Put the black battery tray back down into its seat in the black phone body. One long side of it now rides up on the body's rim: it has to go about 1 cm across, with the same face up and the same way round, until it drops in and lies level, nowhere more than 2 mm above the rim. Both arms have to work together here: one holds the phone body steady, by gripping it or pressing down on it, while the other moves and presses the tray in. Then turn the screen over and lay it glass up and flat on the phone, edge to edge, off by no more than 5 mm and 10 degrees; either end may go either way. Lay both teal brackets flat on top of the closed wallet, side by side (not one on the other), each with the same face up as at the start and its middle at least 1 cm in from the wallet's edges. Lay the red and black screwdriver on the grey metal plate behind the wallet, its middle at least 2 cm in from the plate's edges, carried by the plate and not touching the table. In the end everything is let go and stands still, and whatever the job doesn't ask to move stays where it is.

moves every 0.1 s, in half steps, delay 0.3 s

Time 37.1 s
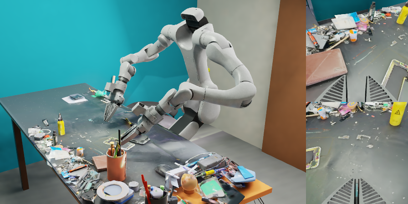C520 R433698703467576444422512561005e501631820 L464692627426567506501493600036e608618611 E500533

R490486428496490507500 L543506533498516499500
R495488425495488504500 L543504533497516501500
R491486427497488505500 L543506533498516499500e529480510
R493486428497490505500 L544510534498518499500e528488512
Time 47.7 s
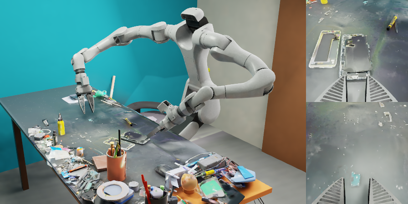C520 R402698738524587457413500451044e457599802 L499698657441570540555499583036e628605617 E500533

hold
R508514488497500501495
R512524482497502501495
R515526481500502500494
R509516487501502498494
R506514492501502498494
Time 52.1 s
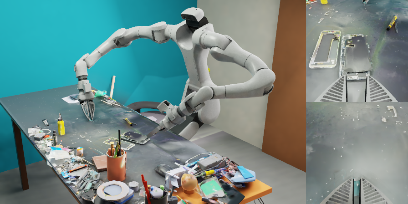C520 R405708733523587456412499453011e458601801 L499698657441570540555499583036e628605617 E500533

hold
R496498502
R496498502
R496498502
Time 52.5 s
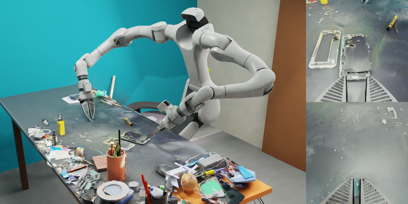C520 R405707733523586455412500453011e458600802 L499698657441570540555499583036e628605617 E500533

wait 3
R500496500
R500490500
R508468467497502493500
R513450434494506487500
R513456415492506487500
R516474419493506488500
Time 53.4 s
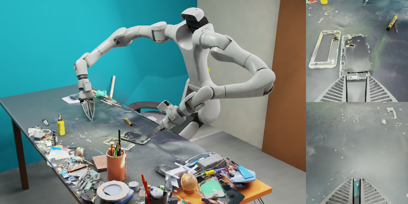C520 R405706733524587456411501454011e457600802 L499698657441570540555499583036e628605617 E500533

R517482427495504489500
R517486425494504491500
R519488421494506491500
R518490426494506491500
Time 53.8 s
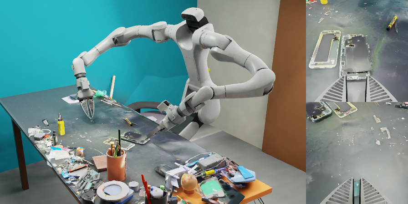C520 R408699719529583452410507458011e455599798 L499698657441570540555499583036e628605617 E500533

R518490426495506489500
R519494424497506491500
R519496428496506492500
R523494426496506492500
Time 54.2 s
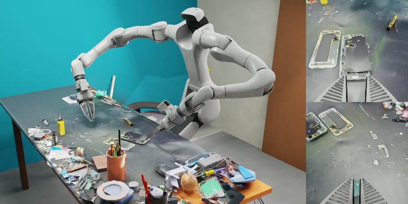C520 R412697705532579448409511461011e452600793 L499698657441570540555499583036e628605617 E500533

R524496425497508493500
R523496426497508493500
R524494427497506493500
R524496425498506496500
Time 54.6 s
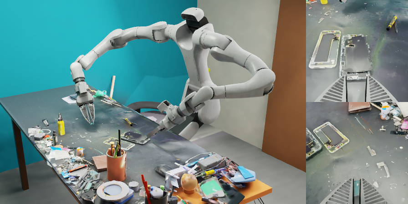C520 R415696691533576444407515466011e450601788 L499698657441570540555499583036e628605617 E500533

R524496427498508496500
R526496428498508496500
R527496427498508496500e497518472
R529496428499506497500e498520470
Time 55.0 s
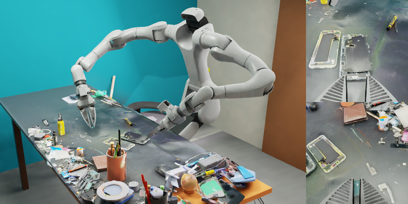C520 R418696677532575442406518471011e448602783 L499698657441570540555499583036e628605617 E500533

R533508436502508497500
R532504430502508497500
R529498431499508497500
R529498428501508498500
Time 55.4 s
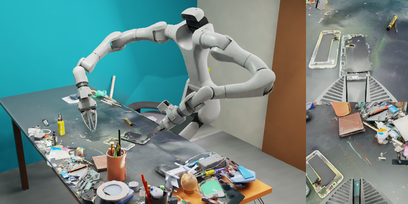C520 R422695663529574440405519476011e448604778 L499698657441570540555499583036e628605617 E500533

R530500429503508499500
R530498429502508501500
R530498429502508501500
R533500428503508502500e507522450
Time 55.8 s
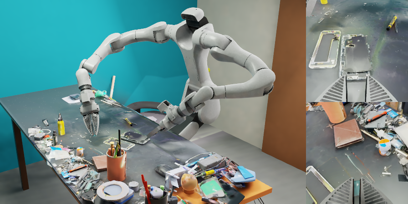C520 R426695650525575439403519483011e447605770 L499698657441570540555499583036e628605617 E500533

R532500430503508502500e508524448
R538512436504508501500
R537508431506510502500
R534502431505510503500
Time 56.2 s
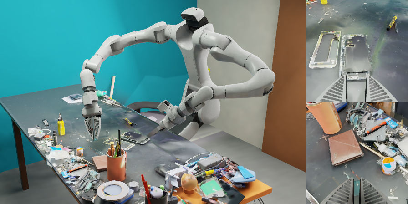C520 R429694636519577439402517490011e447607761 L499698657441570540555499583036e628605617 E500533

R535502432505510503500
R534506431507510504500
R535506432507510504500
R537506431507510507500e541520417
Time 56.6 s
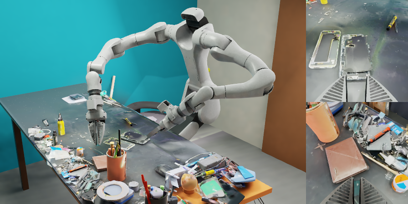C520 R434695623512580441401514499011e449610749 L499698657441570540555499583036e628605617 E500533

R537510431509510508500e550520413
R543518440508508506500
R532510459503506502500
R527510467503504502500
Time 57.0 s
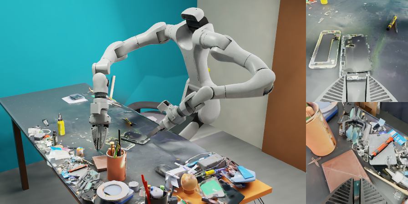C520 R438696609502583444401507508011e455612734 L499698657441570540555499583036e628605617 E500533

R520516470505506503500
R522516471503506502500
R521514476504504501500
R519512479
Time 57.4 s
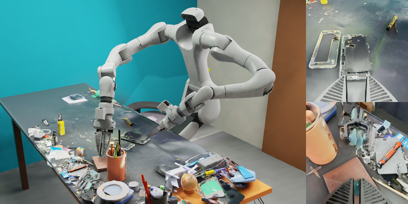C520 R442698601496585448401503513011e462613723 L499698657441570540555499583036e628605617 E500533

R514508483502502501500
R505504489
R506506492
R504510493
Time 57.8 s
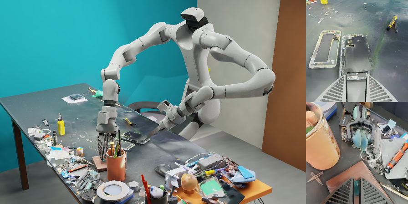C520 R445701597493586450401501516011e468613716 L499698657441570540555499583036e628605617 E500533

R506512494
R505514496502500501500
R503514495
R504508493
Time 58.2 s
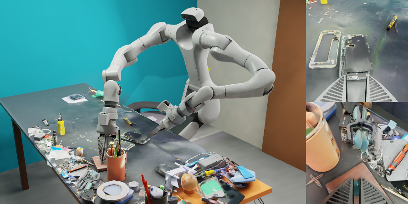C520 R445702596492586450401500516011e470613714 L499698657441570540555499583036e628605617 E500533

R503502495
R502500497
hold
hold
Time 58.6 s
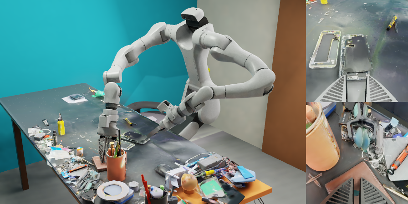C520 R445704595492587451401500516011e472613713 L499698657441570540555499583036e628605617 E500533

hold
R501500498498500499514
R501500498500500500513
R502502501500502500508
hold
R504502501
hold
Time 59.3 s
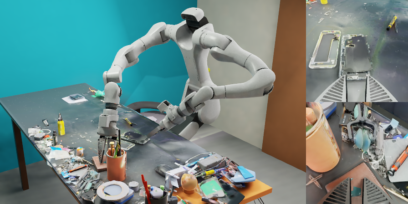C520 R445704595491587451401499516022e472613713 L499698657441570540555499583036e628605617 E500533

R503492499
R501484498
R510460528500488500500
R520436557500476500500
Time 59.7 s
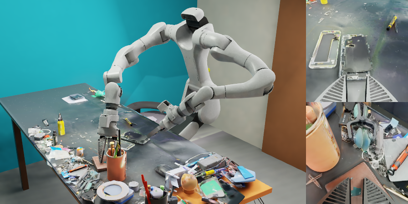C520 R446704595491587451401500517023e471613714 L499698657441570540555499583036e628605617 E500533

R513450574502474501500
R512472573502474501500
R514484569502474501500
R511488570501474503500
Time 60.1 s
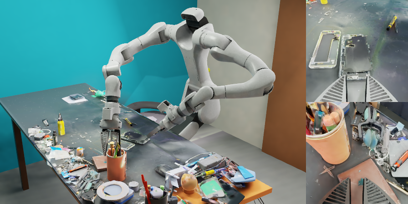C520 R450696601498587450400501506023e463612721 L499698657441570540555499583036e628605617 E500533

R513490571501474503500
R513490567501476503500
R513490564501476503500
R516492566501474503500
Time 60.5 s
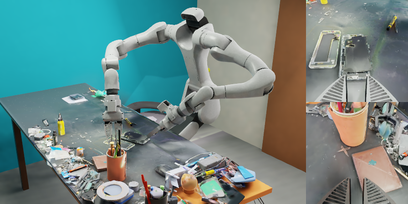C520 R456692616509587451401502486023e453609735 L499698657441570540555499583036e628605617 E500533

R516492563499474504500
R516494563499474504500
R517494564501474503500e488490554
R517494562501476503500e492492552
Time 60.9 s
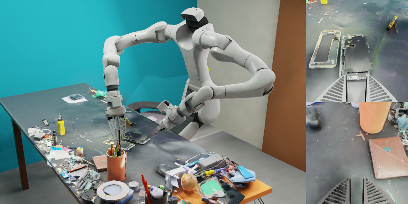C520 R461692630517588455405502468023e448605747 L499698657441570540555499583036e628605617 E500533

R523498563499476502500
R525502567501474503500
R521498562501474503500
R519498561501474503500
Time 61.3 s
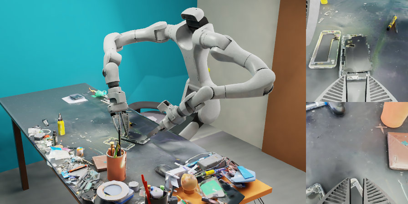C520 R466691643524588459413501451023e445602757 L499698657441570540555499583036e628605617 E500533

R521500562501474503500
R524502562501474503500
R524504562501474503500e504498544
R524504562499474504500e507502543
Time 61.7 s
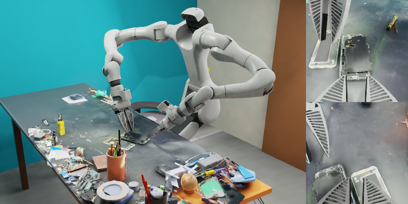C520 R472692657531589466424501435023e444599767 L499698657441570540555499583036e628605617 E500533

R527506557499478502500
R519506539500484500500
R513508528501488503500
R515512524501488503500
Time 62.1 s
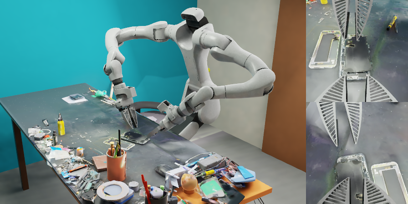C520 R477693670535590473437500422023e445598775 L499698657441570540555499583036e628605617 E500533

R516510523499488502500
R512508518499490502500
R509508516499492502500
R507506512
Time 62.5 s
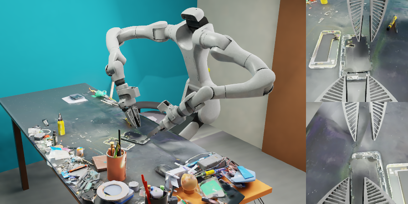C520 R481695676536590477445501417023e446598778 L499698657441570540555499583036e628605617 E500533

R506504509500496500500
R506504509502494501500
R503506509
R503506507499496502500
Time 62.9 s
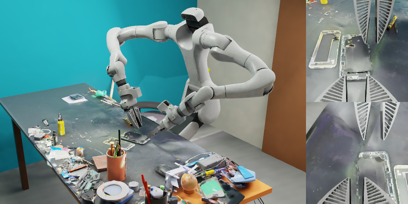C520 R483696679537590478448501414023e446598780 L499698657441570540555499583036e628605617 E500533

R506504506
R504502505
hold
hold
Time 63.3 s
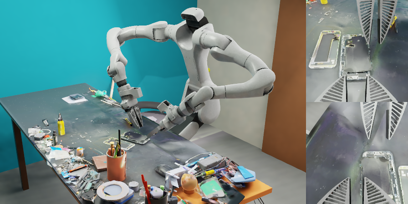C520 R484697681538590480451501413023e446598780 L499698657441570540555499583036e628605617 E500533

hold
hold
hold
hold
hold
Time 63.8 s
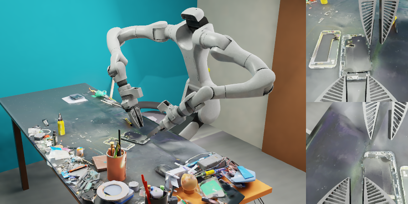C520 R484697682538590480451501413023e447598781 L499698657441570540555499583036e628606617 E500533

R506510494500498500495 L486514507500494500500
R511518491500498500495 L472524513501492498500
R513520492500498500494 L468516508500492500500
R511520495502500501494 L470508502499494502500
R508520496502500501494 L479512506
R507516497502500501495 L484510499
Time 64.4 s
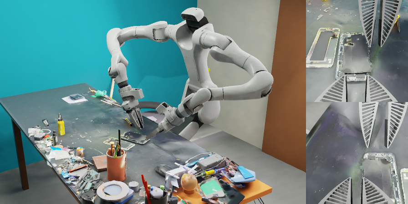C520 R485699680537590480452500412017e446599779 L497702659440570539552498585036e625609617 E500533

R504516498500500500495 L489512495
R503516499501502498495 L493514496
R503512499 L495510497
R506510499 L495504497
